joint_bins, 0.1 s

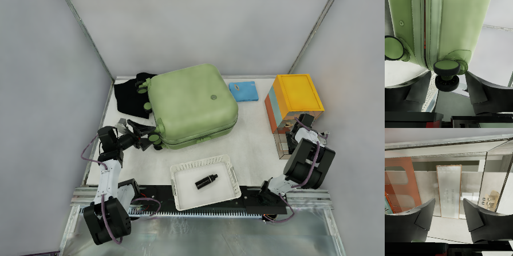R joints -30 89 48 -27 20 58, 258 -481 30, 14 -46 -88, -99 -2 -15, 63. L joints 18 50 25 -6 59 -65, 244 212 192, 68 -68 -26, 22 -15 97, 79. Camera -161 2 956, 49 3 -87, 1 -100 -3

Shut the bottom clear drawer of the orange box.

128 128 128 128 128 128 194 128 128 128 129 128 128 247
